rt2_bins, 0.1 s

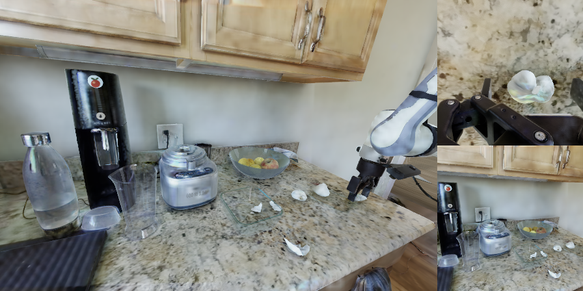R 452 -120 20, 1 1 -100, 2 100 1, 88. Camera 187 621 389, 86 -39 -31, -40 -92 5

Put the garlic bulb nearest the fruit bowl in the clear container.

0 128 128 128 127 128 129 118
